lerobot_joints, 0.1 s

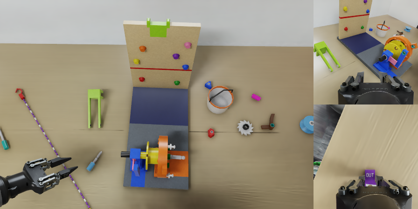R joints -22 -15 -50 111 -15 11 -44, 202 -514 13, 0 -2 -100, 91 41 -1, 24. L joints 15 18 53 -123 -74 -2 28, 333 247 169, 48 -68 -56, -72 -67 20, 36. Camera 152 1 913, 45 0 -90, 0 -100 0
{"right_j1.pos": -22.4, "right_j2.pos": -14.7, "right_j3.pos": -50.2, "right_j4.pos": 110.7, "right_j5.pos": -15.2, "right_j6.pos": 11.4, "right_j7.pos": -44.0, "right_grip.pos": 23, "left_j1.pos": 14.7, "left_j2.pos": 17.9, "left_j3.pos": 52.7, "left_j4.pos": -123.1, "left_j5.pos": -73.6, "left_j6.pos": -1.7, "left_j7.pos": 28.5, "left_grip.pos": 35}

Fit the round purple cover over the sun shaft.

{"right_j1.pos": -21.3, "right_j2.pos": -17.7, "right_j3.pos": -48.4, "right_j4.pos": 112.6, "right_j5.pos": -13.4, "right_j6.pos": 12.9, "right_j7.pos": -46.3, "right_grip.pos": 0, "left_j1.pos": 14.7, "left_j2.pos": 17.9, "left_j3.pos": 52.7, "left_j4.pos": -123.1, "left_j5.pos": -73.6, "left_j6.pos": -1.7, "left_j7.pos": 28.5, "left_grip.pos": 35}
